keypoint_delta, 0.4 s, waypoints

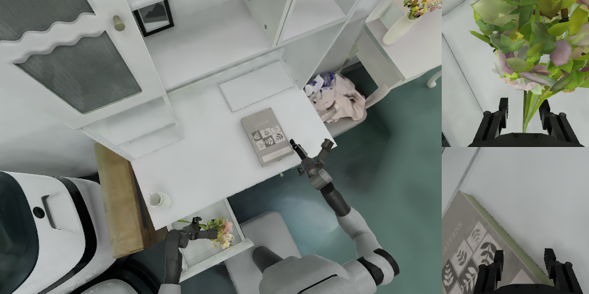R 384 1137 337, -12 62 78, 76 56 -32, 49. L -96 1325 -47, 28 94 22, -5 24 -97, 37. Camera 1200, 1 96 27, 100 -1 0

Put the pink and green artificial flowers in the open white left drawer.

R500500500504502499497497502 L509515499487494537484512465
